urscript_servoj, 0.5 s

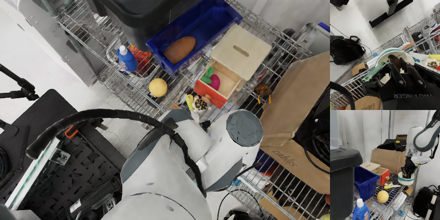R joints -44 41 21 -115 -27 150 25, 546 -205 55, -1 1 -100, 47 89 1, 28. Camera 393 -163 821, 18 18 -97, 70 -72 0
servoj([-0.7636, 0.7146, 0.3744, -2.0136, -0.4778, 2.6251, 0.4374])
rq_move(174)

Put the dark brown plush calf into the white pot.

servoj([-0.7376, 0.7678, 0.3523, -1.9625, -0.5072, 2.6434, 0.4464])
rq_move(254)
